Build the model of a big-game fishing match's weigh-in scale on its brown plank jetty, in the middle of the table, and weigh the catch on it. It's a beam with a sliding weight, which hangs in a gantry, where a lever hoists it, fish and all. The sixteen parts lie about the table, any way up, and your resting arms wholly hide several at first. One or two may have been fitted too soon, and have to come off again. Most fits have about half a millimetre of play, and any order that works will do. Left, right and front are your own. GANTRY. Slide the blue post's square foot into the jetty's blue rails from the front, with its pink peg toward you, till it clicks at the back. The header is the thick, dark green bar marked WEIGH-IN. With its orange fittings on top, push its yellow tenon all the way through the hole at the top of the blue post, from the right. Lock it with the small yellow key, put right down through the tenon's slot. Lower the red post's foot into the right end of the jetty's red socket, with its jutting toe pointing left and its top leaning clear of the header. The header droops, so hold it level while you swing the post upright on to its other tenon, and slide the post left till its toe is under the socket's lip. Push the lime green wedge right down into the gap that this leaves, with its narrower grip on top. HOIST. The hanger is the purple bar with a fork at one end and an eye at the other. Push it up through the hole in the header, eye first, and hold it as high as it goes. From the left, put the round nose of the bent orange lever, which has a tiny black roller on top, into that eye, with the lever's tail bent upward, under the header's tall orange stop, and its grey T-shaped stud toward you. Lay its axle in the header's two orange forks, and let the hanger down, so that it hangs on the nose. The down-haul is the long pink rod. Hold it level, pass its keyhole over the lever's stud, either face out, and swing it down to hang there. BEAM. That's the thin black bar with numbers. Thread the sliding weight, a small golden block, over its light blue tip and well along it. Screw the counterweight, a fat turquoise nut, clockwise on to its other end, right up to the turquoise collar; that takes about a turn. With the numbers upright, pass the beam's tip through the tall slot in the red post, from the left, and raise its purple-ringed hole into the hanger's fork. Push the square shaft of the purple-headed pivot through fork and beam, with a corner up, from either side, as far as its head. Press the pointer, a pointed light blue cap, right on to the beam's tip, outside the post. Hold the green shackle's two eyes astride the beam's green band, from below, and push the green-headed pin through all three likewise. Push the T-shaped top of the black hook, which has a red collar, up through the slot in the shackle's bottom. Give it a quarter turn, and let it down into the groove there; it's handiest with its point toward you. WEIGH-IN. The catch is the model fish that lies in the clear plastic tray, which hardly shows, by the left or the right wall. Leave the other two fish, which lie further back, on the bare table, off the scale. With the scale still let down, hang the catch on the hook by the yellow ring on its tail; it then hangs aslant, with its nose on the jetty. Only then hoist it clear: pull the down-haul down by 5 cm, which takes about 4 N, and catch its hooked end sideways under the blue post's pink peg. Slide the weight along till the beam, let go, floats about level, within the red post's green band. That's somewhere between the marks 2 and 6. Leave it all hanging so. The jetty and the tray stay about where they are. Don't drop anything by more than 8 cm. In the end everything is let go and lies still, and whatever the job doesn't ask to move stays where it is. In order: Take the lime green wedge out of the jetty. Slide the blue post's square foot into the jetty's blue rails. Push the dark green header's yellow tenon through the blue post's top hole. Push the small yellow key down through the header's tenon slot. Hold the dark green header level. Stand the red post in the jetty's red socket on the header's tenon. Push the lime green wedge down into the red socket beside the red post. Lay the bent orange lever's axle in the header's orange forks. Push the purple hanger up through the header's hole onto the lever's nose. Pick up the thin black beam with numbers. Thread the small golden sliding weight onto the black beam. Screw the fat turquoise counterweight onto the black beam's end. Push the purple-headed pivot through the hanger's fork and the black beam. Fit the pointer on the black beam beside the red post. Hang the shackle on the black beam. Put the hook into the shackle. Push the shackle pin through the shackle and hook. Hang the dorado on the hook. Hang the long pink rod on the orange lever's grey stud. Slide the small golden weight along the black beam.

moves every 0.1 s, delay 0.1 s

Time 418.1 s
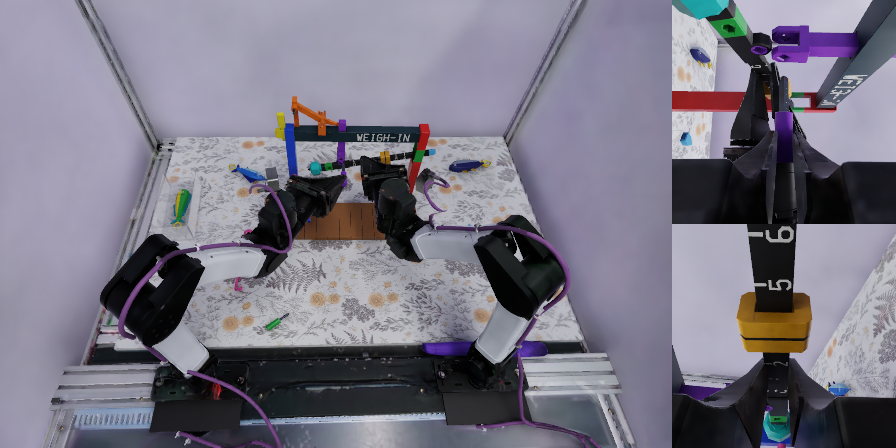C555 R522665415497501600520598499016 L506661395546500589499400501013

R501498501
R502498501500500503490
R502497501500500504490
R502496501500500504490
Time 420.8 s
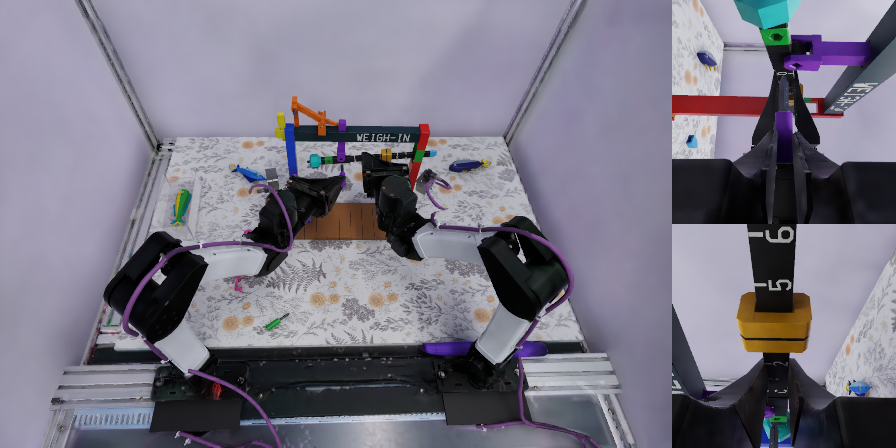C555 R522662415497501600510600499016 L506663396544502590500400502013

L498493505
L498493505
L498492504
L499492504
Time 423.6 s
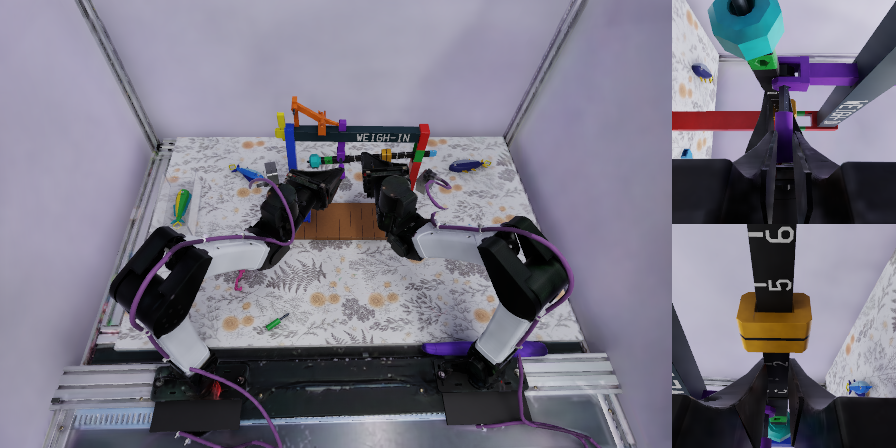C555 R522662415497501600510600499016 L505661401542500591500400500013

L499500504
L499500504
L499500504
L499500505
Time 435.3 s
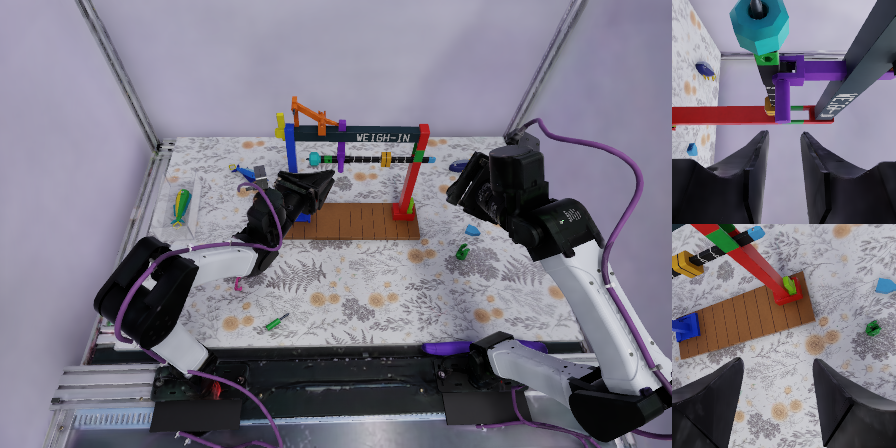C555 R567646373501557582594528480054 L500661397543500590501400499025

R517513510488485477500
R521512512488485478500
R523513513488484480500
R528513514487482482500
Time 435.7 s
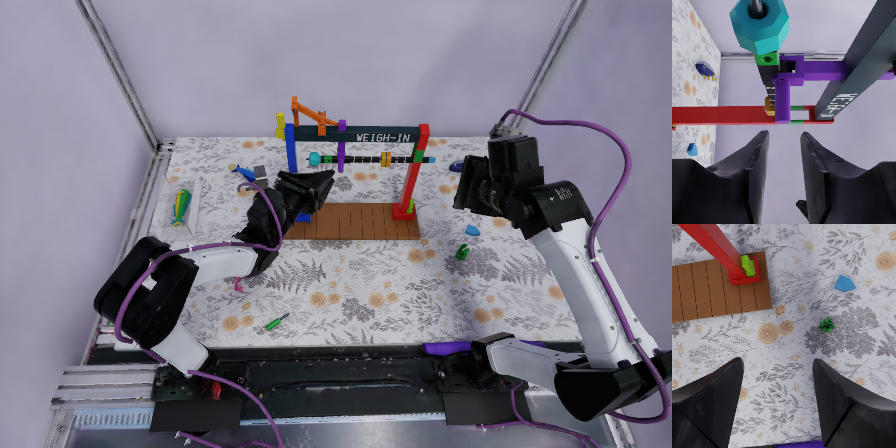C555 R574653376505568573599505489054 L500661397543500590501400499025

R529513515487481483500
R531513515487478485500
R532514514487476487500
R521507510492481491500
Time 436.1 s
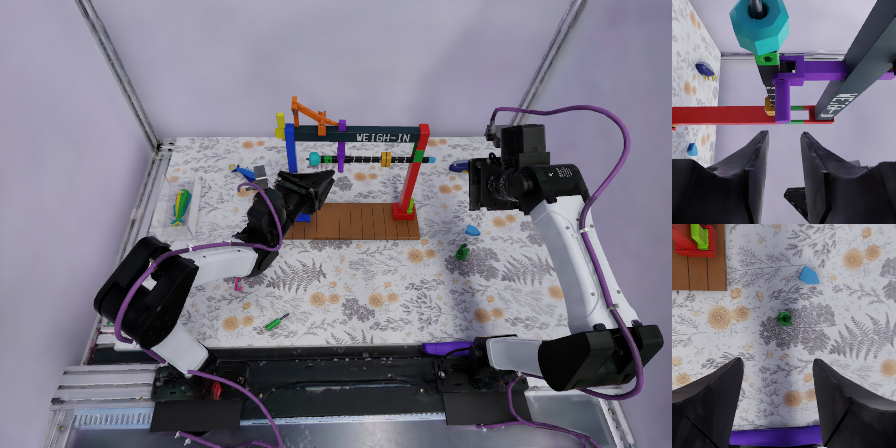C555 R586661380506578562599489505054 L500661397543500590501400499025

R521506510493480493500
R523507510493479494500
R522506510494482495500
R528510510494481496500
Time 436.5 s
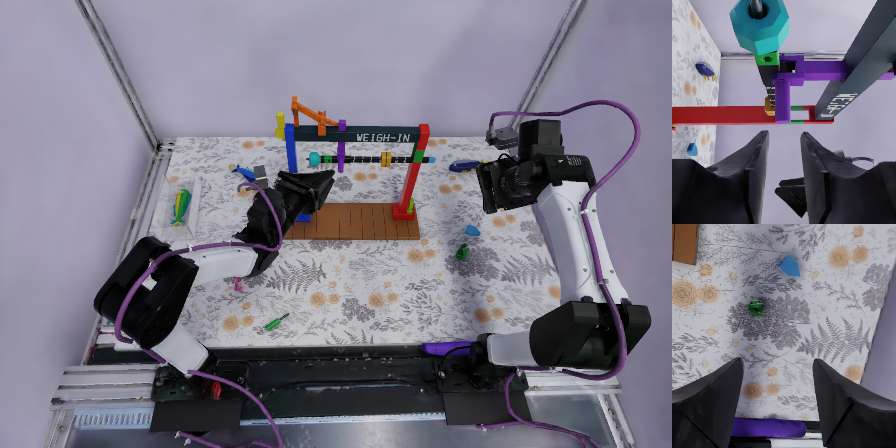C555 R595665382503583555596483520054 L500661397543500590501400499025

R528510509494479497500
R527508509495479498500
R532510509497479499500
R530513508499477501500
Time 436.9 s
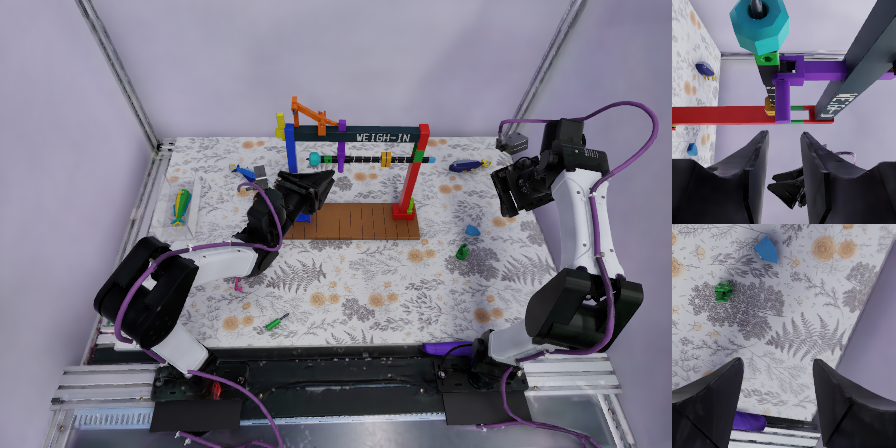C555 R606670383498588548592482536054 L500661397543500590501400499025

R530514507500477502500
R527519512500475502500
R520525517499473503500
R512521517499476503500
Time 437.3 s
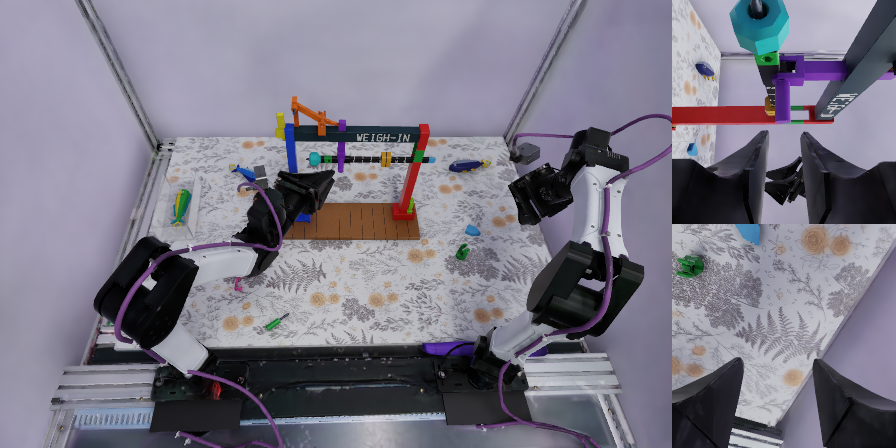C555 R617678384488590543583485553054 L500661397543500590501400499025

R501524521497478502500
R493525523496479501500
R490525525495481501500
R482529525493483501500
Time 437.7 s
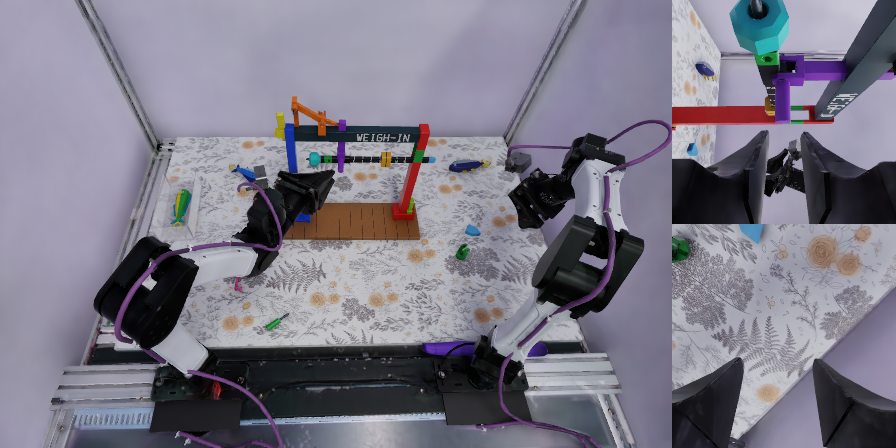C555 R618688389480592534571490570054 L500661397543500590501400499025

R477530524492485500500
R474530523492486498500
R481521519494490498500
R484520518495492496500
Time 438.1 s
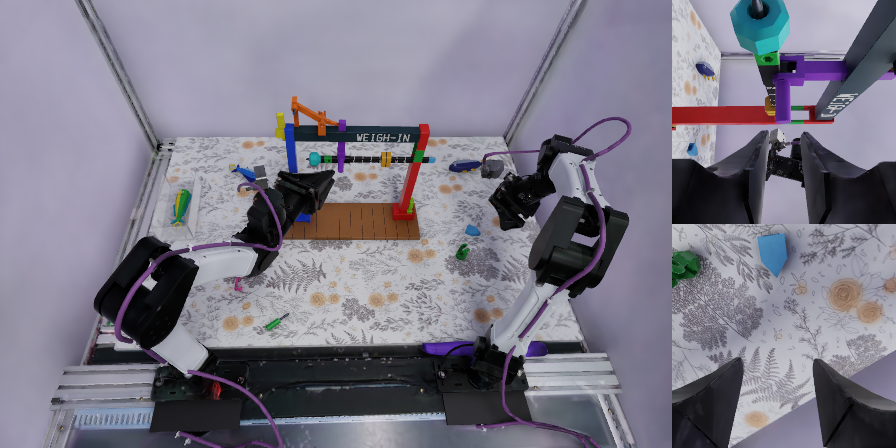C555 R610699394474594521559498581054 L500661397543500590501400499025

R487518516496493496500
R486518516496493496500
R486518515496493496500
R490514513497495497500
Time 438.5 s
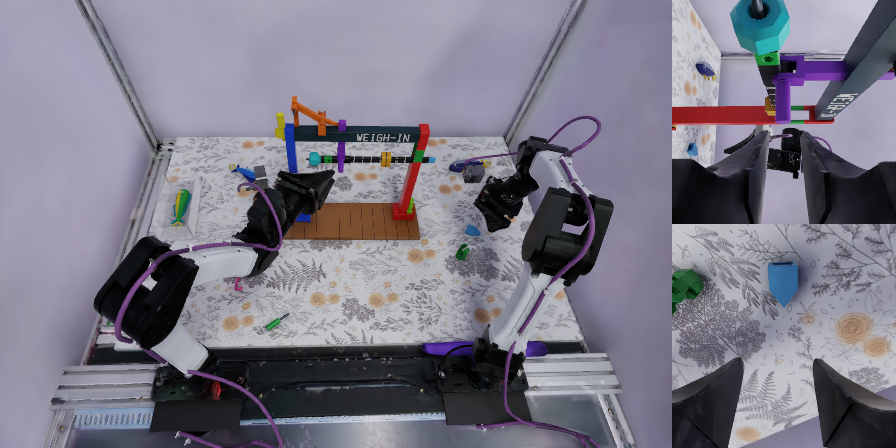C555 R605705397476596514553501585054 L500661397543500590501400499025

R494511511499497497500
R496509510
R497508509
R496510506
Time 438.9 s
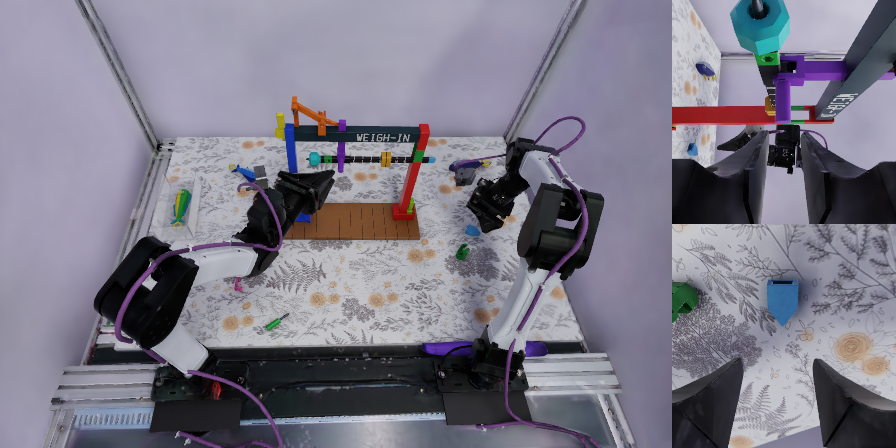C555 R604708399477596514551500586054 L500661397543500590501400499025

R495513504
R494516501
R493517500496500500500
R494515499496500500500
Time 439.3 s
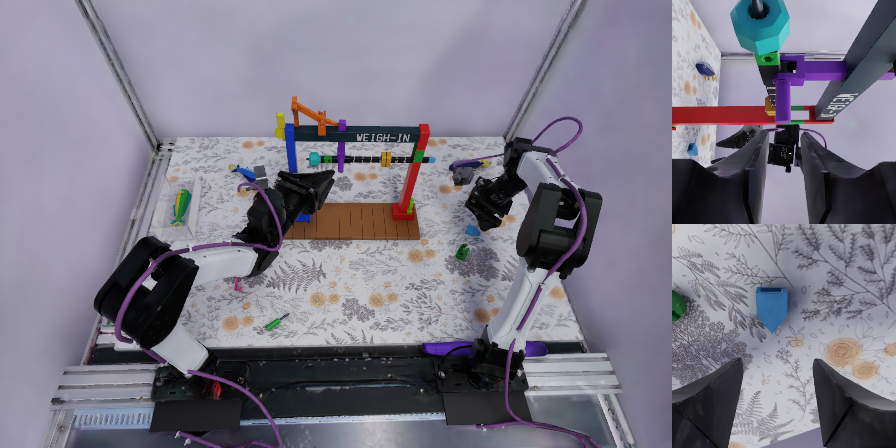C555 R603710401478596515550498586054 L500661397543500590501400499025

R495511499496500500500
R496508498497501500500
R496506498
R496506498
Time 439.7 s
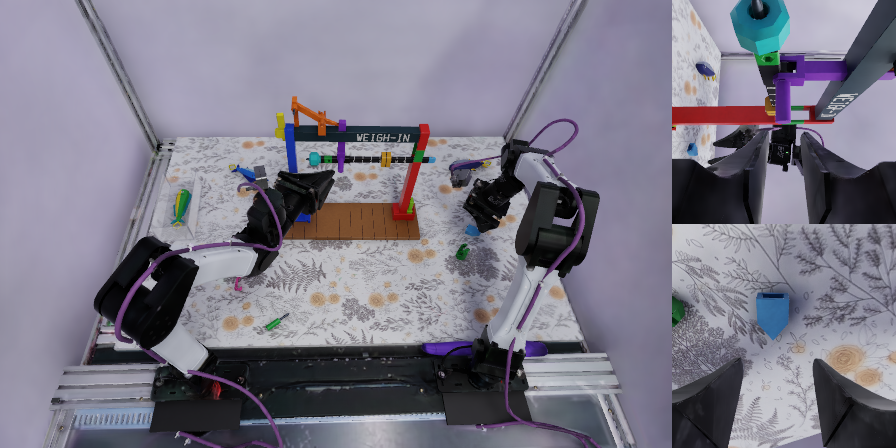C555 R603711401478597514550498587054 L500661397543500590501400499025

R496506497497501501500
R496506497497501501500
R497505497
R498503498
R499501498
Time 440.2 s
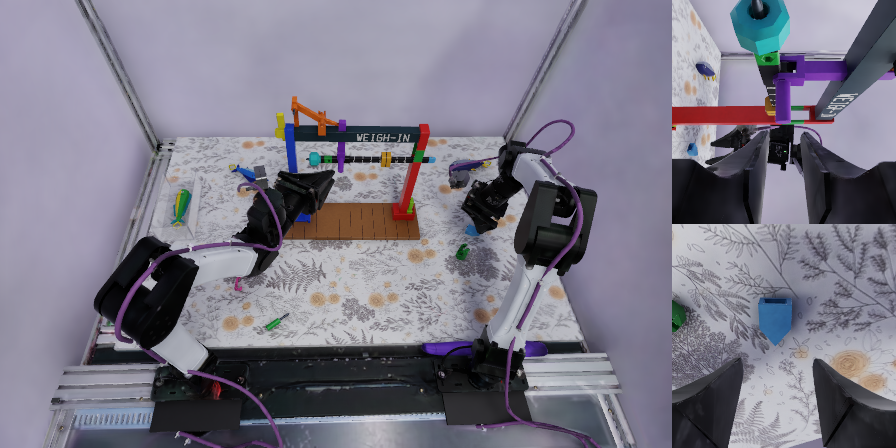C555 R602712401478597513550500586054 L500661397543500590501400499025

hold
hold
R498506501
R496513502
R496512502
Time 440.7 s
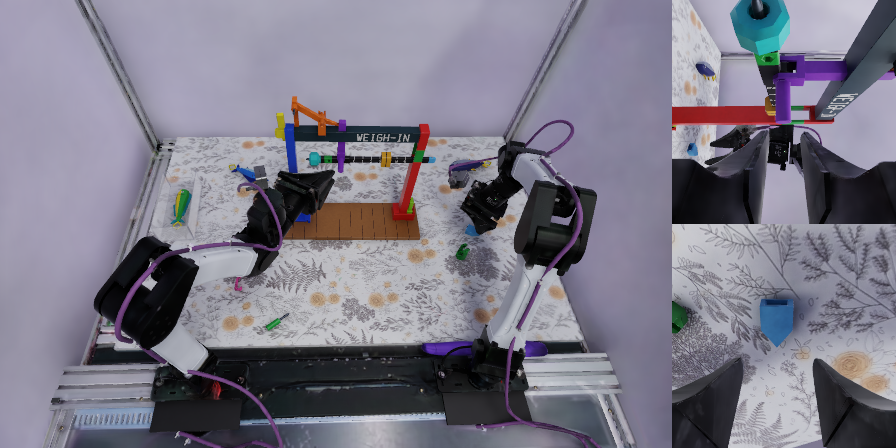C555 R602713400478597512551501586054 L500661397543500590501400499025

R496514503
R498511505
R498511506
R498509505
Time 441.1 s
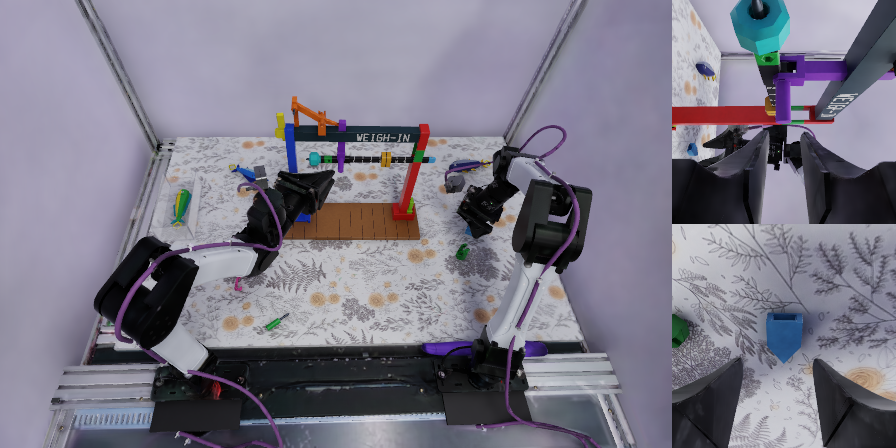C555 R601718400477597511551502586054 L500661397543500590501400499025

R499508506
R499507505
R499508505
R498509504
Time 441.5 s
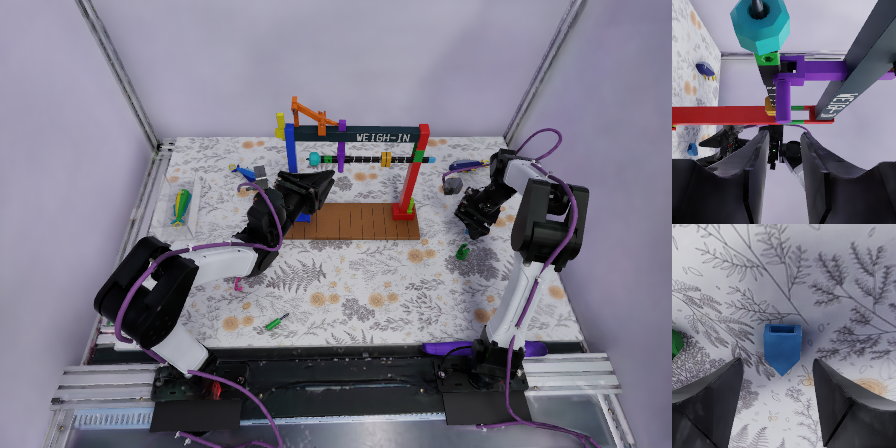C555 R600720400477597511551502586054 L500661397543500590501400499025

R498508505
R499506505
R500503504
R501501503
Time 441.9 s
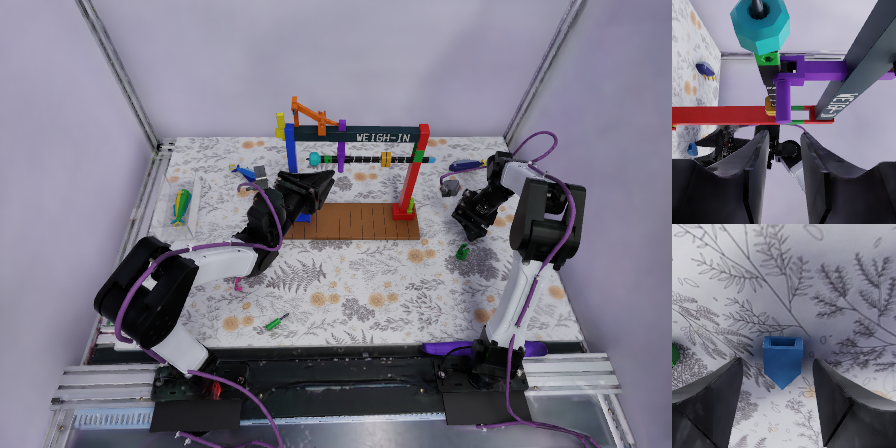C555 R599722401477597511551502586054 L500661397543500590501400499025

R501500502
R501500503
R501500502
R500500502
hold
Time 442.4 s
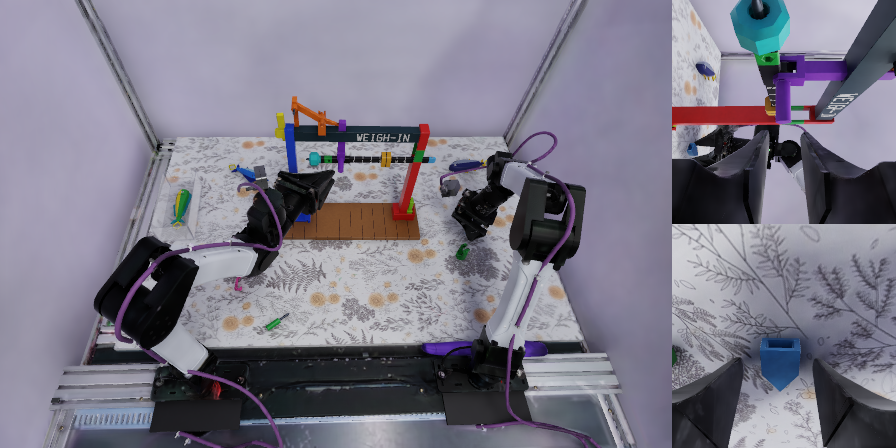C555 R599722401477597512551501586054 L500661397543500590501400499025

R500500501500499500460
R500499500500499500460
R500499500500499500460
R500499500500499500476
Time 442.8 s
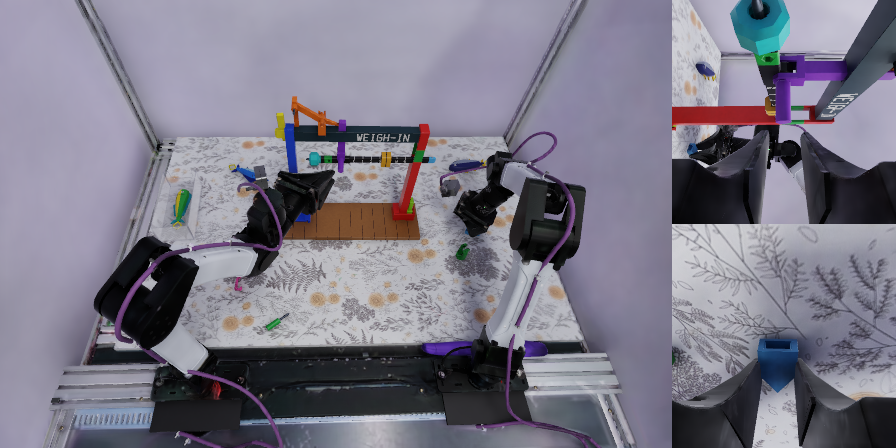C555 R599722401478597512551501586025 L500661397543500590501400499025

R500499500500499500476
R500499500500500500476
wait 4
R500486502502499499490 L510510497503502500535
R500473503504499499490 L521520495505504500535
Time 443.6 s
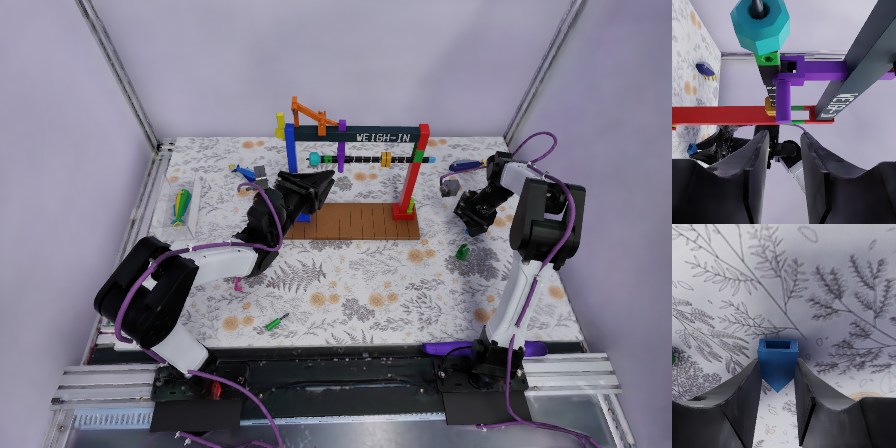C555 R599722401478597512551501586025 L500662397543500590501400499035

R500471503505499499490 L522521494506504500524
R499466506510498498490 L526519496507504500500
R499463510516497496490 L527507500510503498500
R498464511519497496490 L532504503512503497500
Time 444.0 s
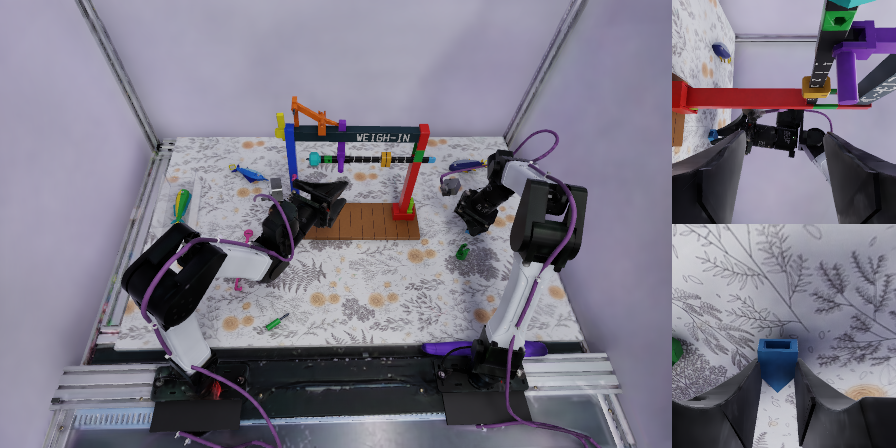C555 R599718401478596515550498587025 L509674395549502587503400500060

R498473509516497496490 L526498505511502498500
R499477510517497496490 L529493506511502497500
R499479511518497496490 L531489507511501497500
R498477509520497495490 L536494510511501497500
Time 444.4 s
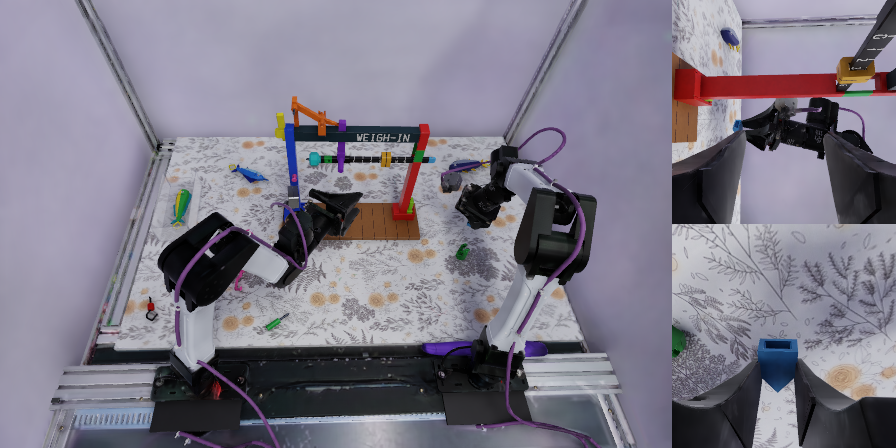C555 R598713401480595526547487587025 L518681395553499585504400497060

R499475512518497496490 L529498509509500498500
R498473515520497495490 L528504505508501499500
R499474515521497495490 L528504504508501499500
R497476511521497495490 L533506504508501498500
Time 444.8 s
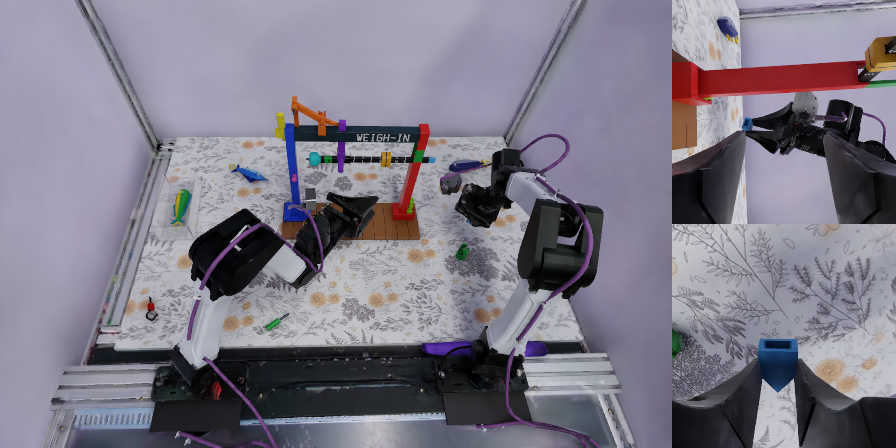C555 R596709402482591538544473586025 L528688396555498583505400494060

R498475512519497495490 L527504504507500498500
R498471518521496494490 L526507501506500498500
R497471520523495493490 L527508499507501498500
R496473518522495493490 L527507500507501498500
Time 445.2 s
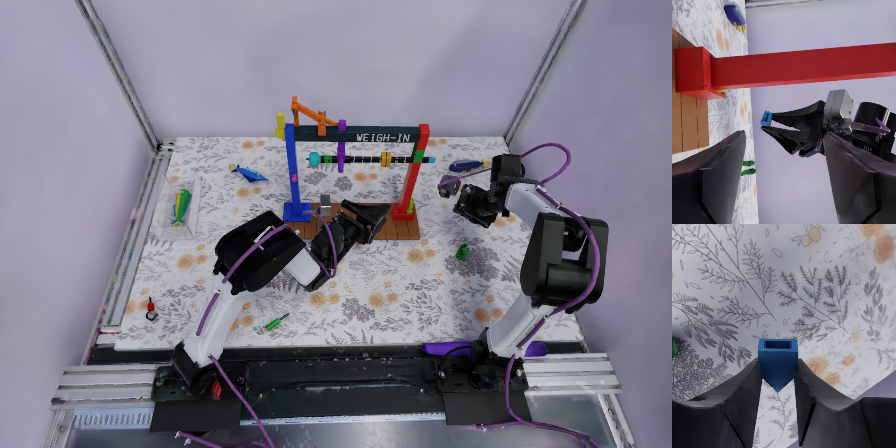C555 R595705403483585549540460583025 L537695396557497582506400492060

R494469523525494492490 L519503502506500498500
R493464529529493490490 L511496502506499498500
R489461532531491489490 L505485504506498497500
R487457533533491488490 L503482505506498497500
